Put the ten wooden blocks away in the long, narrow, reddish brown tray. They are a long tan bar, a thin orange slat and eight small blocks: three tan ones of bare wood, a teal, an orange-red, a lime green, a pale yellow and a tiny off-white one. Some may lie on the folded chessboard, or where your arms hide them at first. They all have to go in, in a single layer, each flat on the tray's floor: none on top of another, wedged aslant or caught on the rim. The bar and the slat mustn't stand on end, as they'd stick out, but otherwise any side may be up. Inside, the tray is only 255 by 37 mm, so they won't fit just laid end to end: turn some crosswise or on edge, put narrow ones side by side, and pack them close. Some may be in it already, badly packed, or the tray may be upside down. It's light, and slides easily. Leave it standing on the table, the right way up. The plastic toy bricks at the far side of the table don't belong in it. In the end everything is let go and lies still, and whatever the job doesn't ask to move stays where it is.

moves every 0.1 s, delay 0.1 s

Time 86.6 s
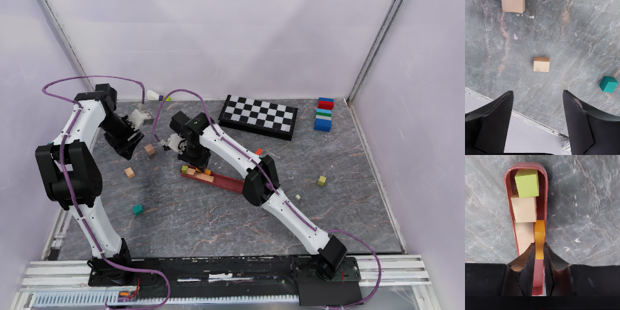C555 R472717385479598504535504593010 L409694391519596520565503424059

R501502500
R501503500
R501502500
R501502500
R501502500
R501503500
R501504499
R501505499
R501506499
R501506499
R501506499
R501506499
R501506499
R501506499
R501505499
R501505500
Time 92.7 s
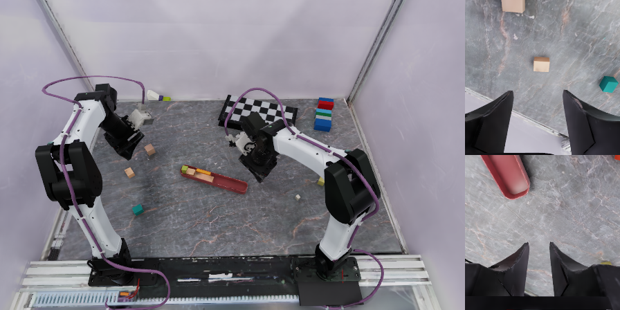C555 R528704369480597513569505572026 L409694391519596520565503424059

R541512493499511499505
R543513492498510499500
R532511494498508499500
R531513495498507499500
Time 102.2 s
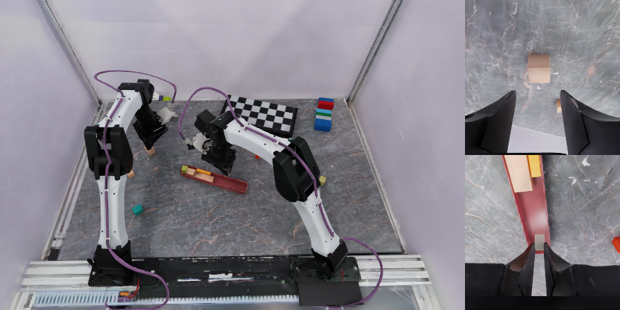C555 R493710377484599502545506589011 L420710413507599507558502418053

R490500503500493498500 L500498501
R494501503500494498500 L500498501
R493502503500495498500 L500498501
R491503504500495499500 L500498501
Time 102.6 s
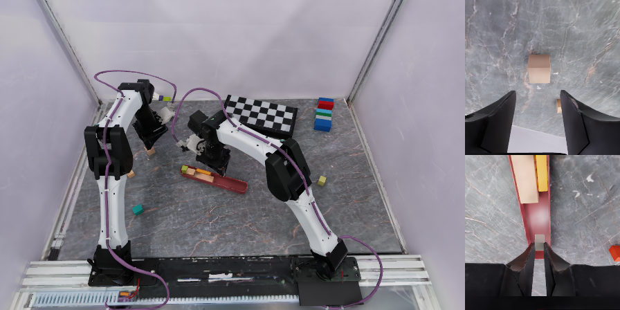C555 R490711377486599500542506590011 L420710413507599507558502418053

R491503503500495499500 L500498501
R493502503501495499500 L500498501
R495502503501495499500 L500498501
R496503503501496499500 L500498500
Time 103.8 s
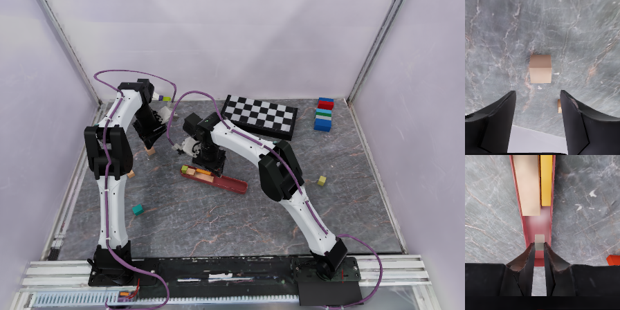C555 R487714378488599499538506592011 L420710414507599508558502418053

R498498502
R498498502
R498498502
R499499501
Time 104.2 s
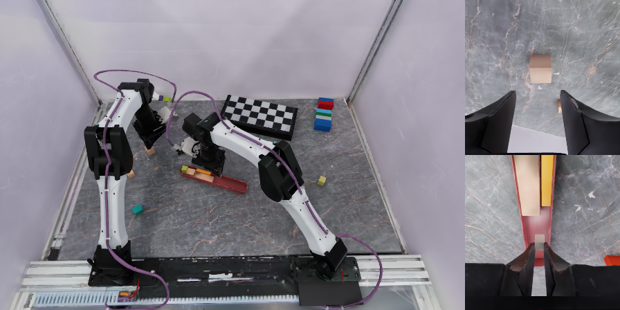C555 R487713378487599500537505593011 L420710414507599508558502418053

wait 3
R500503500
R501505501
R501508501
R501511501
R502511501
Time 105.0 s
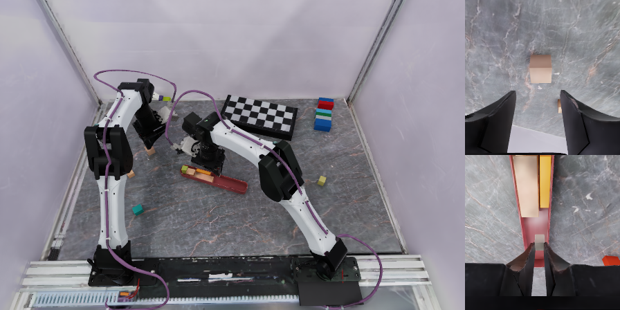C555 R486713379487599501537505593011 L420710414507599508558502418053

R504513500
R504514501
R504514500498501498500
R504513501
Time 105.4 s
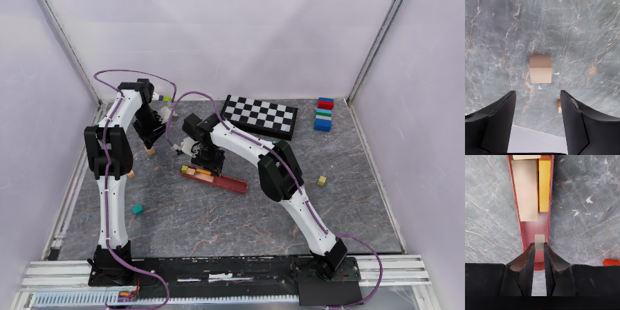C555 R486715379486599501537504593011 L420710414507599508558502418053

R505514501
R503512502
R502509504500501500500
R501509505500500501500
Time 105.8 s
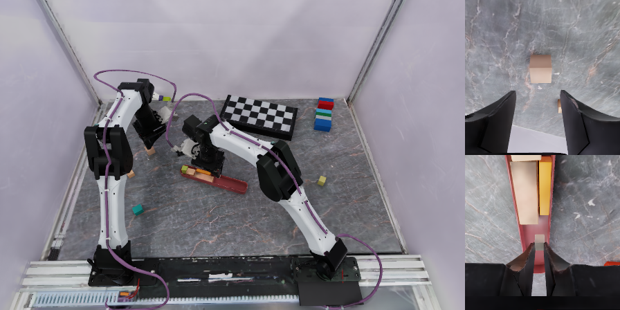C555 R486717379487599500537505593011 L420710414507599508558502418053

R500508506501501501500
R500508506501501501500
R500508505501501501500
R502508504
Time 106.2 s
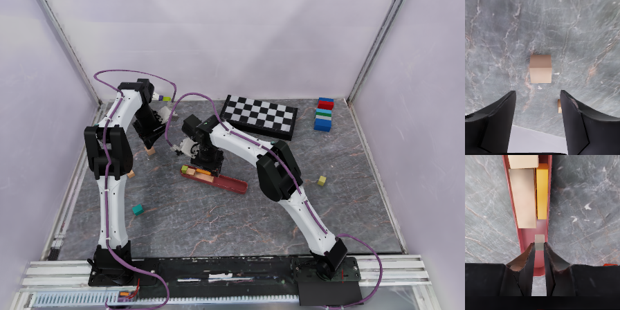C555 R485717380485599502536504593011 L420710414507599508558502418053

R503508503
R504508502
R505508501
R505508501
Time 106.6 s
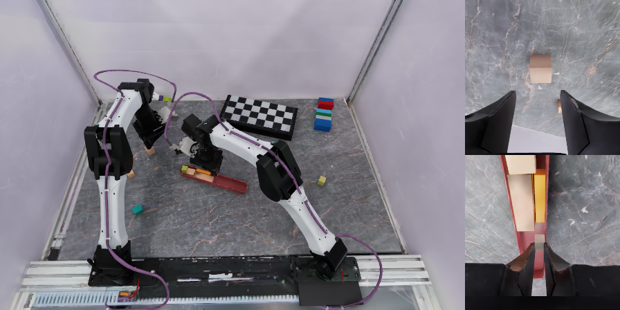C555 R484717381484599503536503593011 L420710414507599508558502418053

R505508500
R504506500
R502504500
hold
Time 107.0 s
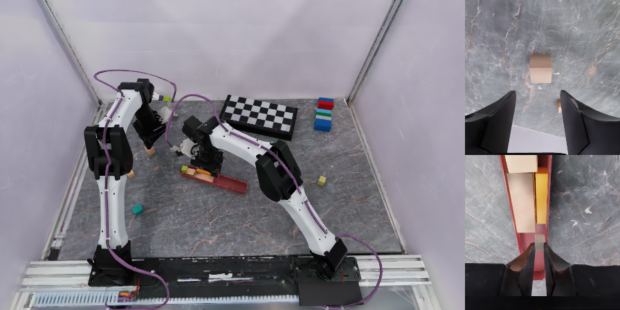C555 R485718380485599502536504593011 L420710414507599508558502418053

hold
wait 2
R500500501 L500502500
L501504500
R498500502501500501500 L502507499
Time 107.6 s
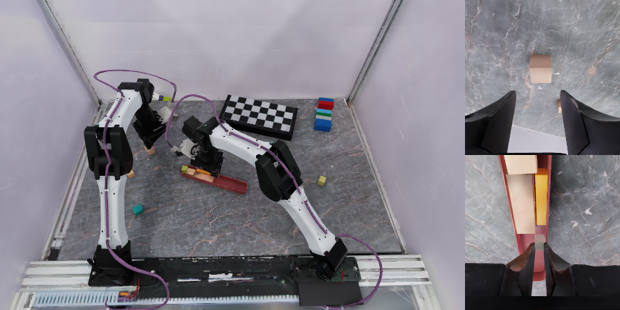C555 R485719380485599502536504593011 L420710414507599508558502418053

R497498503 L502510499
R496496504 L502511499499499499500
R496495503502500502500 L502513498
R494495504502500503500 L503515498
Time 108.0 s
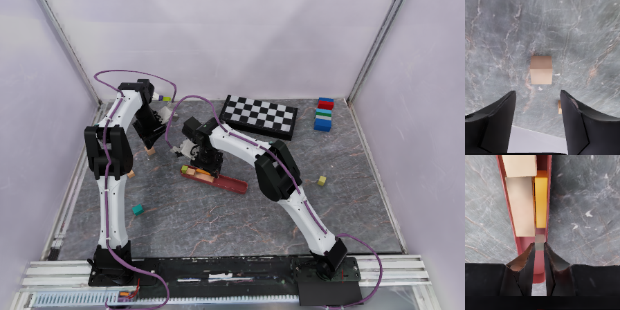C555 R484720380485599502536504593011 L420710414508599508558502418053

R494495504502500503500 L502516498
R493495503502500503500 L502518498
R493495503503500503500 L502518498
R493495503502500503500 L502518498
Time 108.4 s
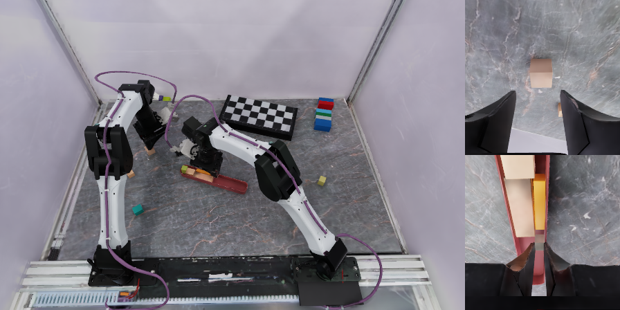C555 R484720381484599503536503593011 L420712414508599509558503418053

R492495503503500503500 L502518497
R491495504503500503500 L502517498
R489495504503500504500 L502517497
R489494505504500504500 L502517497
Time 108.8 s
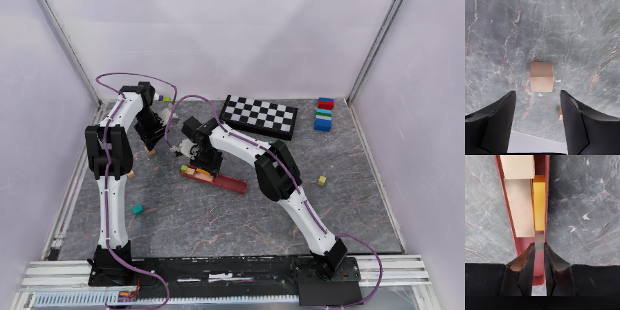C555 R483720381483599503536503593011 L420713414508599509558503418053

R489494505504500504500 L502516496
R500500500500500500500 L500500500500500500500
R500500500 L500500500
hold
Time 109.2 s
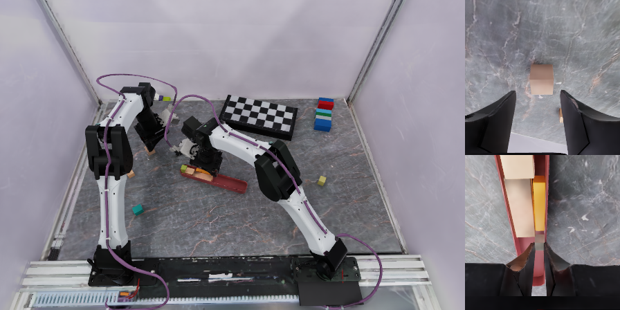C555 R483720382483598504536503593011 L420714414508599509558503418053

R498500498
R498498498 L500502499
R498497499 L501503499
R498496499501500501500 L501505499
R498495500 L501507498
R498495500 L502509498499500500500
R499495500 L502511498
R499495500 L502511497
R498495500 L502512497498499500500
R498495499 L502512496
R498495500 L502512496
R499495500 L502512496
R499495501 L502512496
R499495501 L502512496
R499496500 L502512496
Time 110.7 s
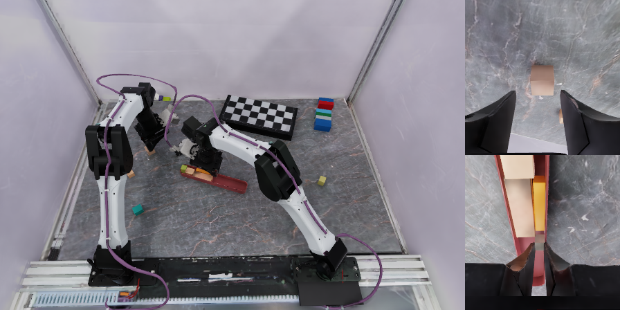C555 R483720382483598504536503593011 L420715414508599509558503419053

R499496501 L502511496
R499496500 L502508498
R500496501 L502505499
R499496501 L502504500
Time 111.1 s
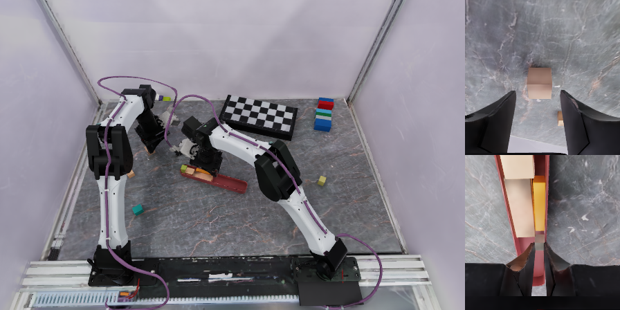C555 R483720382483598504536503593011 L420716414508599508559502419053

R499496500 L501504499
R500496501 L500504499
R500496501 L500503499
R500496500 L499503499
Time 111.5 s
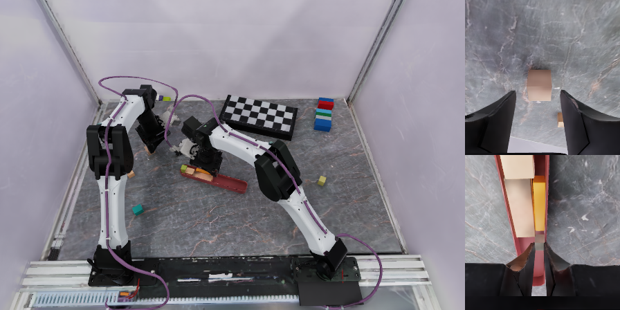C555 R483720382483598504536503593011 L421717414508599509559502419053

R499497500
R499497500
R499498501
hold
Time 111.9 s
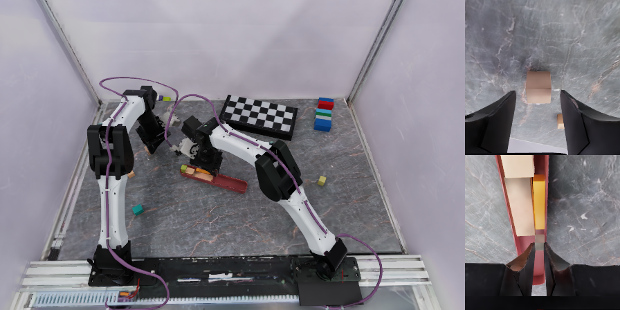C555 R483719382483598504536502593011 L421718414508599508559502419053

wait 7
R499499500
R498499501
R497498501501500501500
R495498502
R493498503502500502500
R492498503502500503500
R490497504503500503500
R489497504503500504500
R490497503503500503500
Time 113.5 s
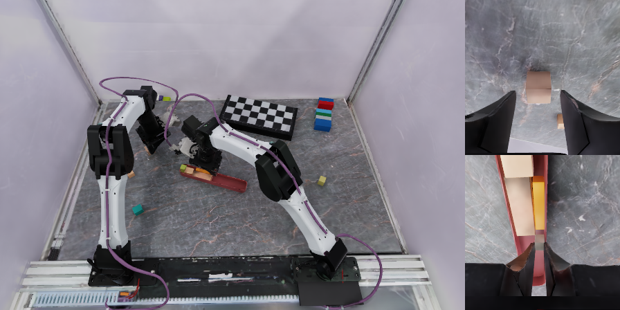C555 R482719382482598505536502593011 L421718414508599508559502419053

R489497503503500503500
R491497501502500503500
R492497500
R493498500
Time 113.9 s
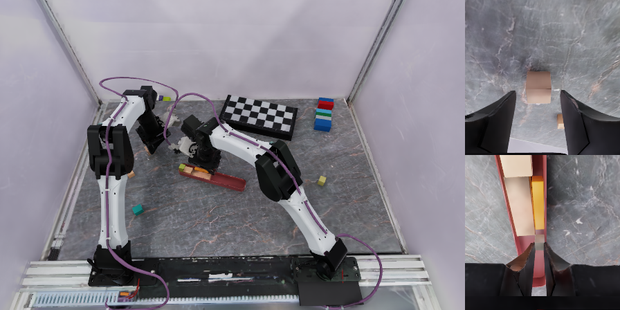C555 R481719383480598507537501593011 L421718414508599508559502419053

R494498499
R494498498
R495498498
R496498498
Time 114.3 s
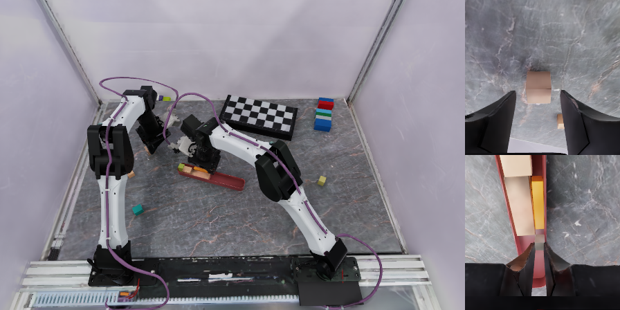C555 R480718383479597508537500593011 L421718414508599508559502419053

R498499499
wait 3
R501500501500497499500
R501500502501495499500
R501500503501493499500
R501500503502493498500
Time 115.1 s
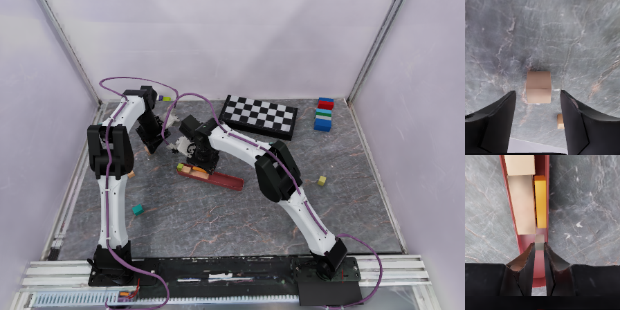C555 R480718383478597508536500593011 L421718414508599508559502419053

R500499504502494499500
R499499504502495500500
R497499504502496501500
R495499504502496502500
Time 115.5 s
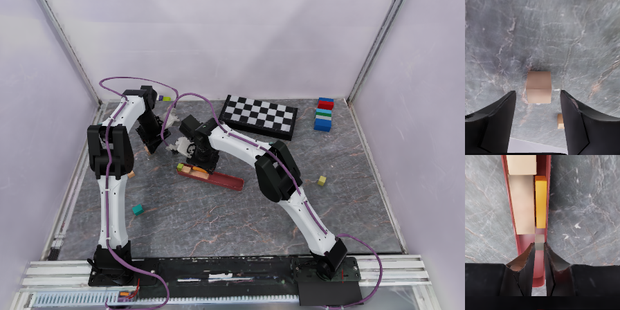C555 R479718383478597508533499594011 L421718414508599508559502419053

R495499504501497502500
R494499504501497502500
R495499504501497502500
R495499504501497502500
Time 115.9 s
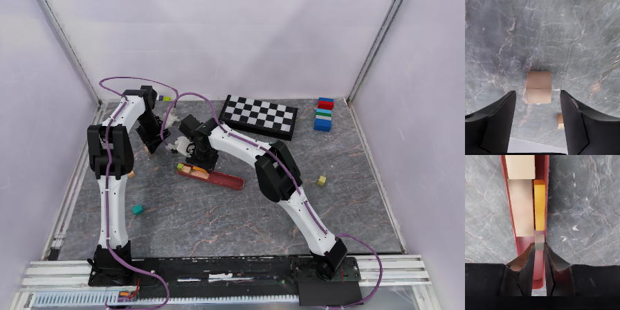C555 R479718384477597509532499595011 L421718414508599508559502419053

R495500504501497502500
R496500503501497501500
R497501503501497501500
R498502502
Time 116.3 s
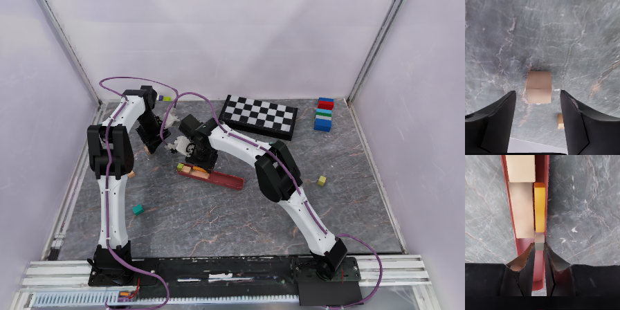C555 R478718384476597510531498595011 L421718414508599508559502419053

R498502502
R499502501
R500503500
R500503500
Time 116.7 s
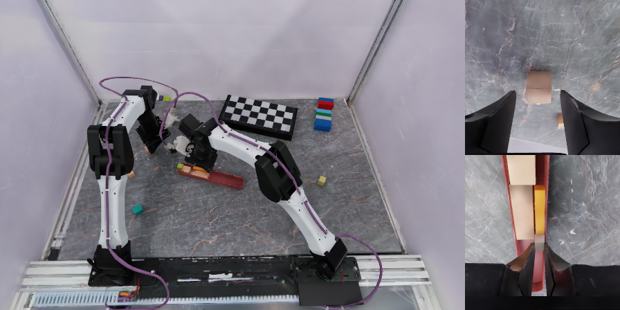C555 R477718385475596510530498595011 L421718414508599508559502419053

R501503500
R501503500
R501503499
R501503499
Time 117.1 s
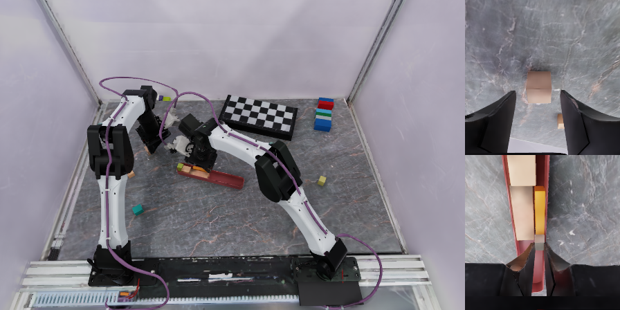C555 R477717385475596510530498595011 L421718414508599508559502419053

R501503499
R501503499
R502503499
R501503499
R502502499
R502502499
R502503499
R501502499
R501502499
hold
R501502499
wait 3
R501502499
R501503499499500499500
R501503500
hold
R500502500499500499514 L500500500500500500466
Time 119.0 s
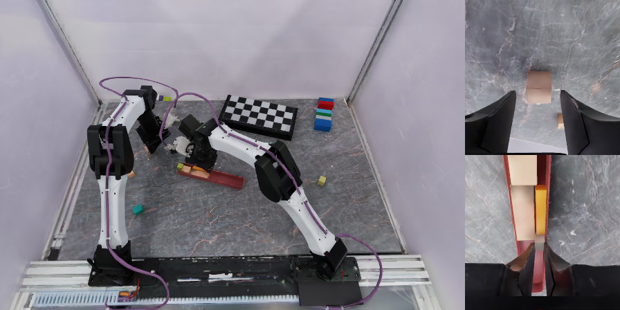C555 R477718385475596510530498595011 L421718414508599508559502419053

R500502500499500499506 L500500500500500500466
L500500500500500500476
R500502500499500499495 L500500500500500500491
L500500500500500500491
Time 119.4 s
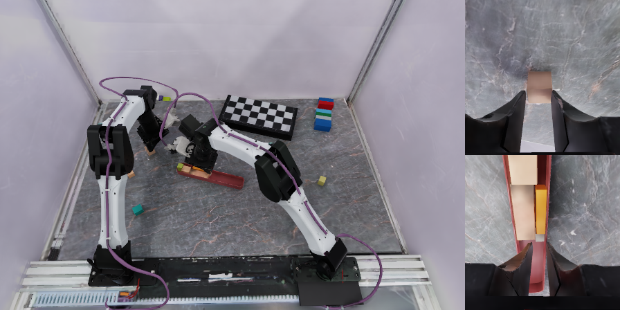C555 R477718385475596510530498595017 L421718414508599508559502419029

L500500500500500500491
R500503500
R499492501501500501500
R498481502503500504500
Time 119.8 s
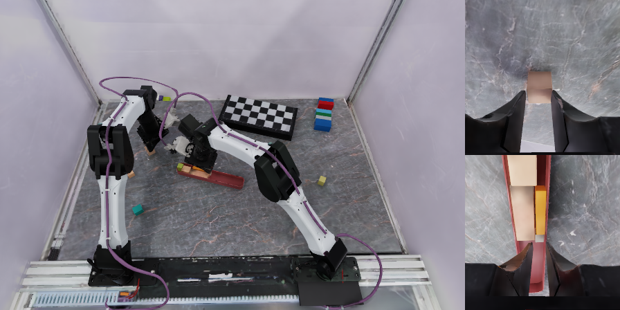C555 R477718385476597509530498596017 L421718414508599508559502419029

R499477504504501504500
R502475505504501504500
R513468510503502503507
R525462515502504502507
R536459518501505501516
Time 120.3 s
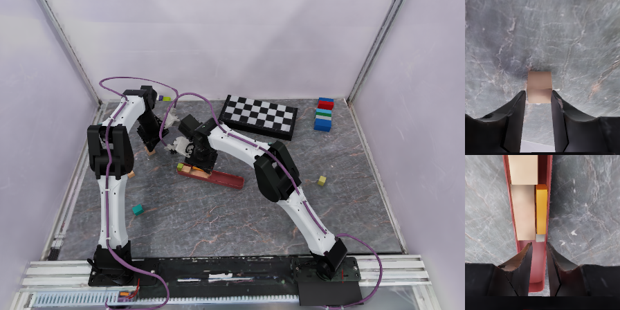C555 R479718385477597508530499596023 L421718414508599508559502419029

R543456524501506500511
R544458523501506500508
R543463520500505499511 L500497500
R543469516499505498510 L500495501501500500490
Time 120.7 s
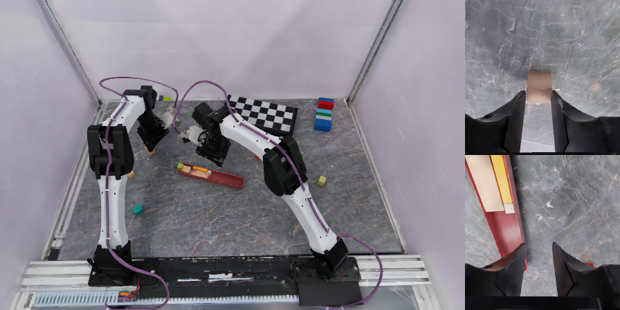C555 R490713392480598508536500593035 L421718414508599508559502419029

R542472514499504498508 L500493502
R544476515499505498506 L501492501502500500490
R546482515498505497505 L502490501503501500490
R545484515497505497500 L502489500
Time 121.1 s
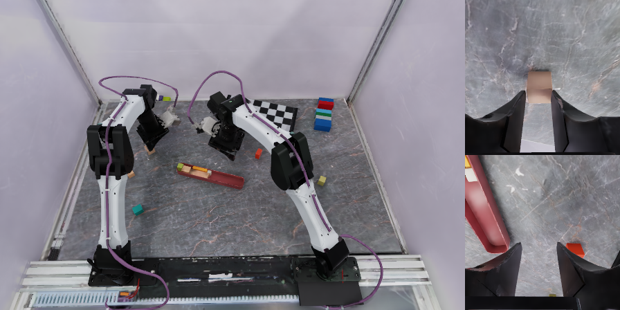C555 R503710398484599505542502591047 L421717414508599508559502419029

R544489517497505497500 L509483496503504500490
R544498516496504497500 L516477492504506500490
R540509510494504496500 L519474490504508500490
R534515505494503495500 L529472484504512500490
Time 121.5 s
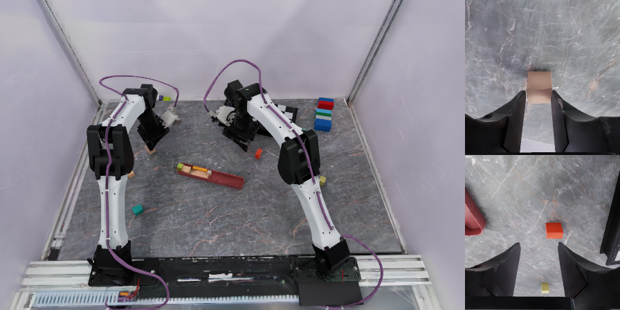C555 R517706406486599505548502587048 L424714413508599509557503418029

R525514504495502496500 L534474481503515500490
R519511504497501497500 L536479477501516500490
R514508503 L539483476501517500490
R509507501 L539485474501518500490
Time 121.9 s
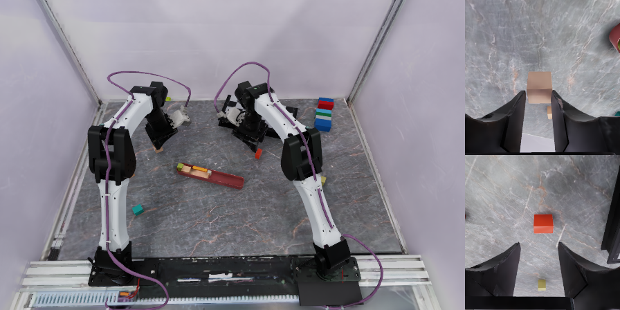C555 R523710407489599501551505586048 L433708410510599511546505412029

R507505501 L539486472500518500490
R507505501 L540486473501518500490
R506505501 L540487474501518500490
R506505500 L539490472501518500490
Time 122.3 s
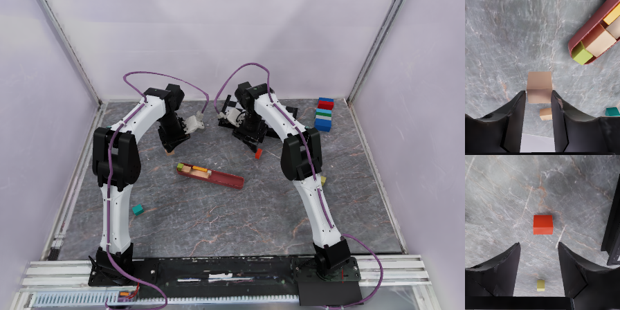C555 R523711407489599501550505587048 L447705403511599509531505405029

R506505500 L538492472500518500490
R506505500 L538493471500519500490
R506505500 L538494473501518500490
R506504501 L538496471501519500490
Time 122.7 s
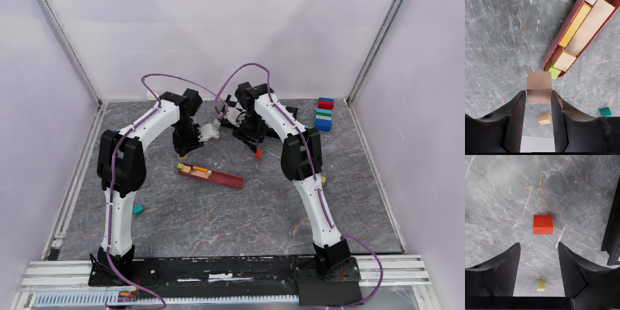C555 R523712407489599500550505586048 L462703396513599507511505401029

R504502501 L538497471501518500490
R502500502 L538498473501518500490
L537500475501517500490
L534502478501516500490
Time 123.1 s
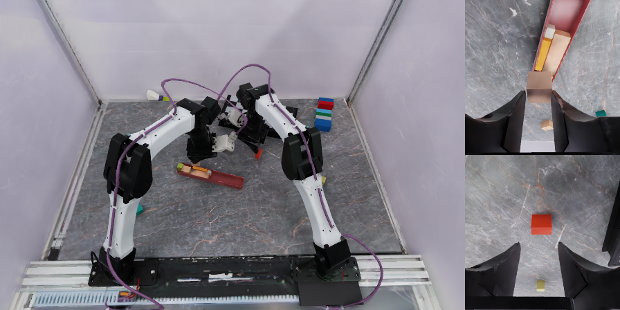C555 R524712407489599500550505586048 L474703389513599504496505400029

L528503481501514500490
L523504485501512500490
L515504490501509500490
L512507493501507500490
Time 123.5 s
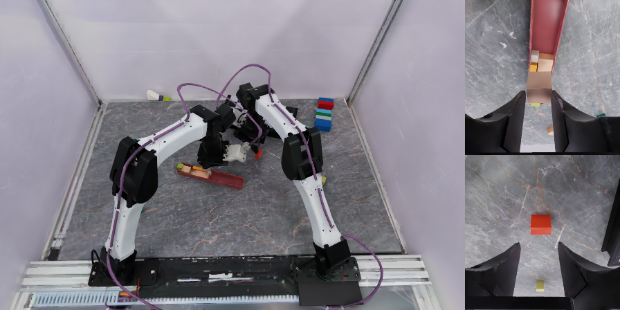C555 R524712407490599500550505586048 L483702384514599503483505402029

L511509494501506500490
L511510494501506500490
L510512493500506500490
L509513493500506500490
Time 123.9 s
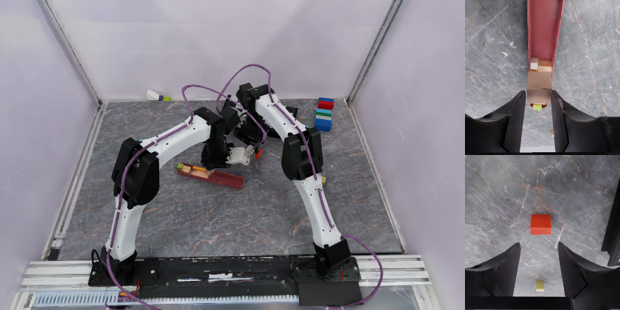C555 R524712407490599500550505586048 L487702382515599504478507403029

L507515493499505501490
L505516494499504501490
L504517495499503501490
L502517496499503501490
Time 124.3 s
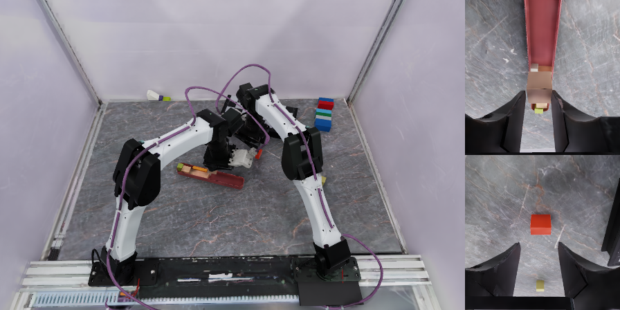C555 R524712407490599500550505586048 L489703382515599504476508403029

L501516496499503501490
L501514496499503501490
L501513496
L501513496
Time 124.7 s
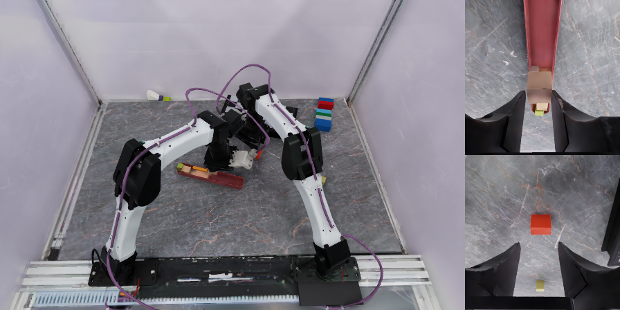C555 R524712407490599500550505586048 L489704382515599504475508403029

L500512496
L500511496
L501507498
L501504499
